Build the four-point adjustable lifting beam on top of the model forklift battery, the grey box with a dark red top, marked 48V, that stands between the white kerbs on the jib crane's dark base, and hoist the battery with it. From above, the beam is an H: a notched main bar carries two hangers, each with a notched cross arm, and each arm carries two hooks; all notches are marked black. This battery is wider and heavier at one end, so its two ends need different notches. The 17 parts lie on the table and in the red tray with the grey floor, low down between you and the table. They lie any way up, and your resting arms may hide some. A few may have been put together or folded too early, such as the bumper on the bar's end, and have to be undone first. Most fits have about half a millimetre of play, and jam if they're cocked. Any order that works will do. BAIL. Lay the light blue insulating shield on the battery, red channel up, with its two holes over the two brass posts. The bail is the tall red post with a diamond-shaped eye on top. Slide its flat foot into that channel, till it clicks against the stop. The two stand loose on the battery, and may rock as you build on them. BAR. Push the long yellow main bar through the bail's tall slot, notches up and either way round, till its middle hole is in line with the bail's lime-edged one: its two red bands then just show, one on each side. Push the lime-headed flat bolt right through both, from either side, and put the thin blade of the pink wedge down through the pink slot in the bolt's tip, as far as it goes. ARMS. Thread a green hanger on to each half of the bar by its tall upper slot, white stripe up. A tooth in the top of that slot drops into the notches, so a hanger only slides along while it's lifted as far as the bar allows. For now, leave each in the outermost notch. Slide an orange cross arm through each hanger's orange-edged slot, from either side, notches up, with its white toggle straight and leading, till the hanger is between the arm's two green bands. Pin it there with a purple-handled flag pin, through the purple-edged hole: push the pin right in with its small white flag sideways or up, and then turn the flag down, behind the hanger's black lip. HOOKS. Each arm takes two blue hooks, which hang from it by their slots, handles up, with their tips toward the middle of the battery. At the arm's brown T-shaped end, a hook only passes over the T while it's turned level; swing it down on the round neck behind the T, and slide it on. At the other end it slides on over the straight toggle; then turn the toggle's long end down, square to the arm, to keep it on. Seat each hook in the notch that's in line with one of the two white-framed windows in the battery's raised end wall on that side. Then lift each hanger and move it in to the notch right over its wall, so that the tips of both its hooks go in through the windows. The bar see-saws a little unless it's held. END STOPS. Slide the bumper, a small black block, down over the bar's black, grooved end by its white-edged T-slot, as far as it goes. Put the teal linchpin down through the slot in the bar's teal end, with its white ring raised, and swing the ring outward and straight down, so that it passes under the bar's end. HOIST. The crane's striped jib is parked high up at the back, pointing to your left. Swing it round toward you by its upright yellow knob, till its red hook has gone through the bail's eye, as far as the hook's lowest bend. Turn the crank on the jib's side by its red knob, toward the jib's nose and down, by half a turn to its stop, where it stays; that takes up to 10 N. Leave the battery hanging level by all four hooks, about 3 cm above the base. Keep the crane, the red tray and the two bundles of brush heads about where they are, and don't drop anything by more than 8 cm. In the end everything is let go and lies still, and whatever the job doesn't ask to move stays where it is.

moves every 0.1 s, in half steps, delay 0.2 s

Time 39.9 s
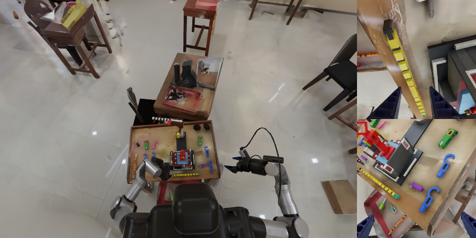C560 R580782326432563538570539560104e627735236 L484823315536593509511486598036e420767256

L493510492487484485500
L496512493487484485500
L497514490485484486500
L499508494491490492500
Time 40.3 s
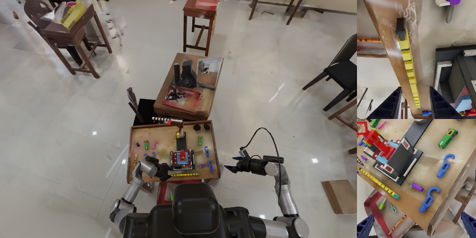C560 R580782326432563538570539560104e627735236 L483824314545589505499495600036e420767253

L498504497
hold
hold
L510518497
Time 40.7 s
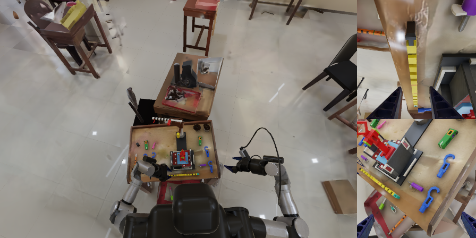C560 R580782326432563538570539560104e627735236 L483825313549587503494500600036e420768252

L518532494
L517532493
L511526496
L510524497
L510520497
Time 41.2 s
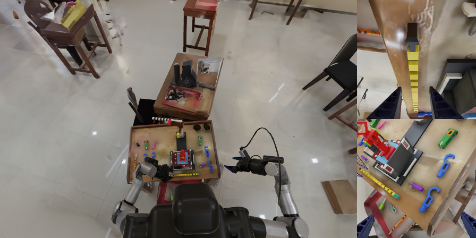C560 R580782326432563538570539560104e627735236 L486830313549587503493500600036e422769251

L508516498
L506514499
L502510499
L502508499
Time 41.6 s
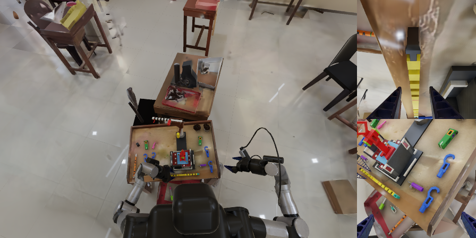C560 R580782326432563538570539560104e627735236 L488833313550587503493501600036e424770251

L504510500
L506512499
L504510500
L503506501501502502464
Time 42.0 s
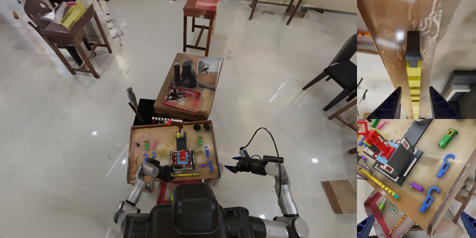C560 R580782326432563538570539560104e627735236 L488835313550587503493501600036e425771251

L502502499501502502464
L502500499500500500477
L500500500500500500491
L500500500500500500491
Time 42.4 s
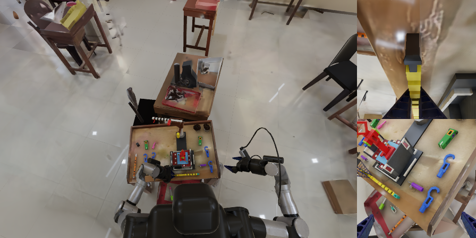C560 R580782326432563538570539560104e627735236 L489836313549587503494500600010e425771251

L502500499500500500491
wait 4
L500486500
L500472500
L498452501
L498440504
L499460505
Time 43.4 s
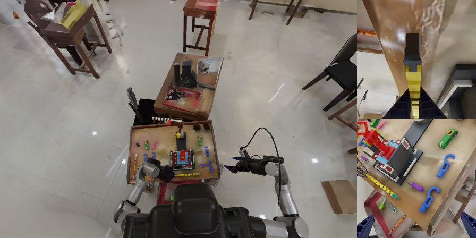C560 R580782326432563538570539560104e627735236 L489832312549587502493501600010e425770252

L499486505
hold
hold
R474510503497504495460 L492480486
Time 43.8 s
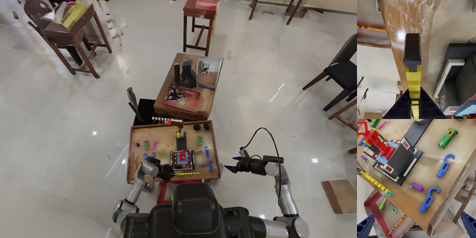C560 R580782326432563538570539560104e627735236 L489826313549587503494500600010e423769252

R448518507494510490460 L487462473
R428512503493510488460 L480462486
R423506503492510486470 L475470505
R422504501491510484482 L472472516
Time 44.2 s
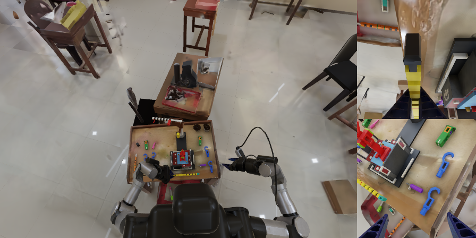C560 R574785327438568539575538554064e628733238 L487822310549587503494501600010e421769251

R449500499495504491494 L484480512
R449498499497502490500 L475484521
R441502502492510486500 L462482531
R421496499492510486500 L451480542
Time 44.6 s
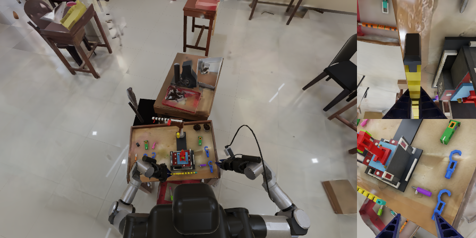C560 R562785328447575540582534546041e629730245 L483817311549587503494501600010e418767252

R444498500494506490500 L468486528
R443496501495504491500 L463488524e476474518
R437500504492510486500 L449484524501502502491e469468518
R420496502492510486500 L437484531
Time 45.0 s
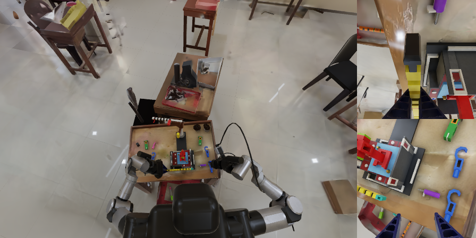C560 R550786328457581539588529537041e625731259 L475813317549587503494501600010e415763256

R444496502497506490500 L459488521
R446496503496506489500 L458486515
R438500505492512486500 L449480511
R423498507492510486500 L437478515
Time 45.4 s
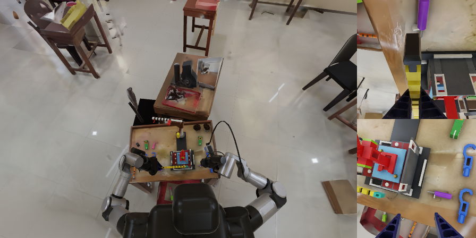C560 R538786329468587538593522529041e614737275 L466811321549587503495500600010e410758258

R450500506494506490500 L456486512e472470504
R449502508494508490500e439474558 L466486513e474470508
R442508512492512486500e421464564 L465486516
R431506512491510484500 L462482518
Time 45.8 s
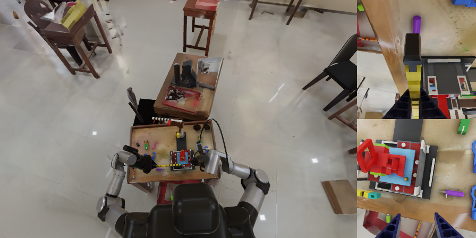C560 R526786330478591535597516520041e598739290 L456807324549587503494500600010e406754259

R454504508494508490500 L471486514
R453508515494510490500 L483490519
R448516523492514486500e419458535 L489490525e495476524
R444514523492512486500e415448533 L490490527e496474525
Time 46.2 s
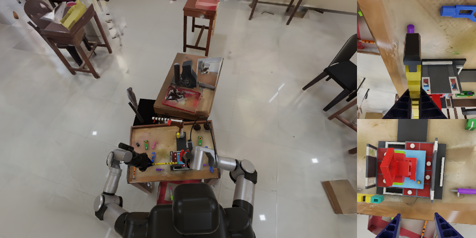C560 R514787332488594531599509513041e581734300 L450804327548588503494500600010e404750261

R463510524496510489500 L488494523
R481506511497504495500 L497494527
R496502505 L499494531
Re504468507 L501496530
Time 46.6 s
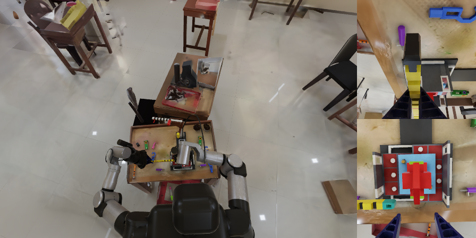C560 R504789335497596527600502505041e567728305 L449803331548587503494500600010e404746265

Re505462509 L500498523
R506498506 L501498513
L500498512e497484511
L500500512e497484511
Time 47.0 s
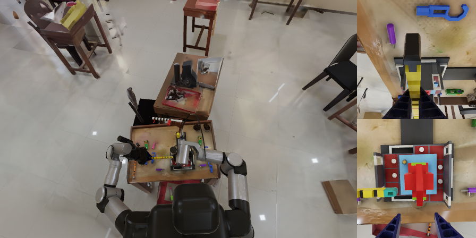C560 R504789336498596526600501505041e567724306 L449802336548587503494500600010e406745270

Re503472505 L496498514
Re503468505 L500498512
R504498502 L501498513
L500500512
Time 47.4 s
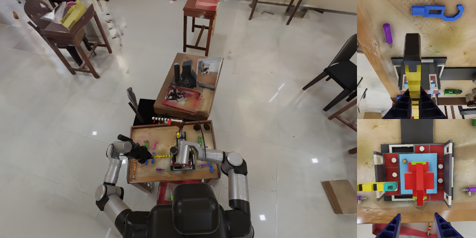C560 R504790336497596526600501505041e567722306 L449801339548588503494500600010e406743272

L500500507
hold
Re499484503
Re499486503
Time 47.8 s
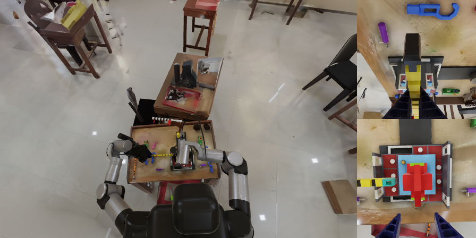C560 R504789336498596526600501505041e568721307 L449801340548587503494500600010e407742274

hold
hold
hold
R500520507 L505498501
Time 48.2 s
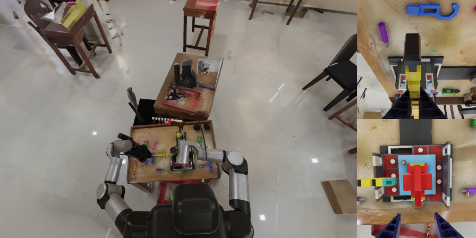C560 R504789336498596527600501505041e568719307 L449801340548587503494500600010e408742274

R500534512 L513498502498502501491
R503534510 L513498502
R502528508 L505500501
R501524506
R500522504
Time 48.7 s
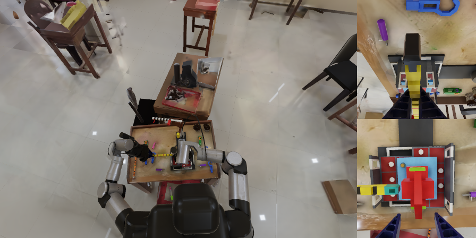C560 R504795338497596527600501505041e567721306 L451801341548588502496500600010e408742275

R500518504
R502516503
R502514503 Le493490500
R500514504 Le492490498
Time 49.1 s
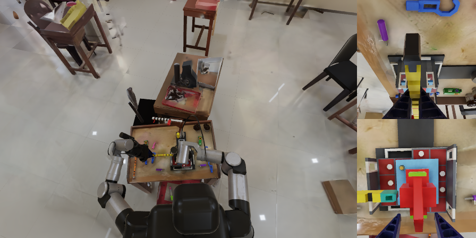C560 R504798339497596527600501505041e567723306 L451801341548588502495500600010e408742275

R499512503
R501512502
R501510502
R501506502500502500460
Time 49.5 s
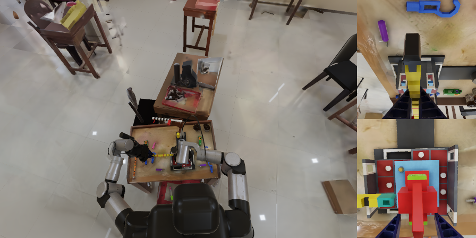C560 R504800339498596527600501505041e566724306 L451801341548588502495500600010e408741275

R500502500500500500460
R500502500500500500474
R500502500500500500482
R500502500500500500481
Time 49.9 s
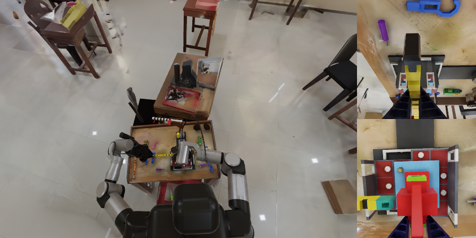C560 R504801339498596527600501505020e566725306 L451801341548588502495501600010e408741275

R500502500500500500481
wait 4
L505500501
L510500501
L513500502
L510500501
L512500500
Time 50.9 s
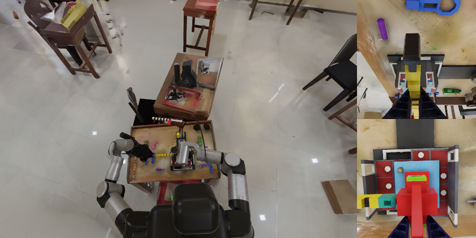C560 R504801339498596527600501505020e566725306 L452801341548588502495501600010e408741275

L512500500
L514500501
L512500500
L512500500
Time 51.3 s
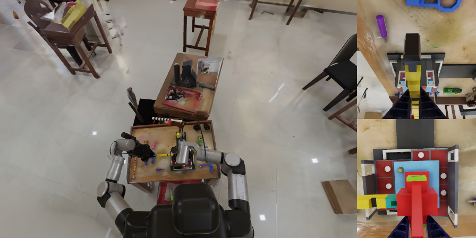C560 R504801339498596527600501505020e566725306 L453801341548588502495501600010e408741276

L512500500
L514500501
L510500501
L510500501
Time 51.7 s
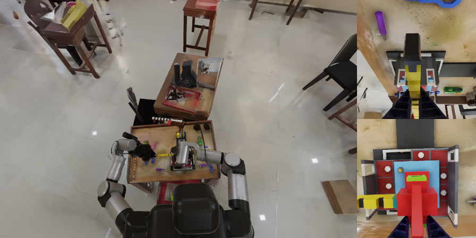C560 R504801339498596527600501505020e566725306 L455801341548588502495501600010e409742276

L513500502
L514500501
L512500500
L512500500
